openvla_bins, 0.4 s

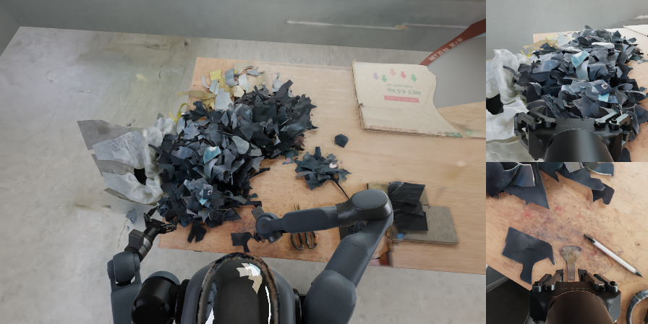R 90 358 1184, -1 43 90, 89 -41 21, 27. L -321 210 1082, 27 -47 84, 94 31 -12, 103. Camera 1241, 1 -42 -91

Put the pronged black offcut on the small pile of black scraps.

128 123 117 128 128 128 68 128 128 128 128 128 128 255
